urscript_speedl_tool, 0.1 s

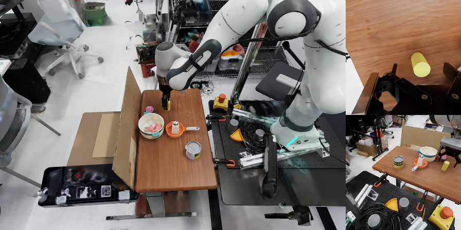R -31 777 707, 0 100 0, -14 0 -99, 88. Camera 824, 0 78 63, 100 0 0

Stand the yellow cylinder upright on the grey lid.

speedl(in_tool([0.000, 0.000, 0.000, 0.00, -0.02, 0.01]), a=5)
rq_move(116)
